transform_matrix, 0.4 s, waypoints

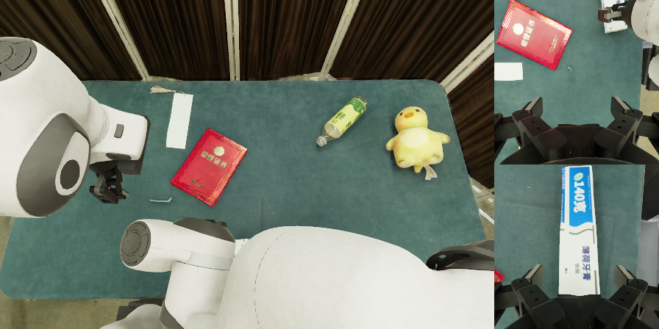R 214 82 87, 6 -32 -95, -98 -19 0, 85. L 335 260 317, 0 0 -100, -100 -2 0, 85. Camera 161 11 864, 36 2 -93, 8 -100 1
right matrix: 0.181 -0.982 0.058 0.214 -0.928 -0.190 -0.321 0.082 0.326 0.005 -0.945 0.087; gripper: 0.085
left matrix: 0.016 -1.000 0.004 0.335 -1.000 -0.016 0.003 0.260 -0.003 -0.004 -1.000 0.317; gripper: 0.085

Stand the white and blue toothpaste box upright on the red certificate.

right matrix: 0.188 -0.980 0.069 0.212 -0.920 -0.201 -0.336 0.087 0.343 -0.001 -0.939 0.067
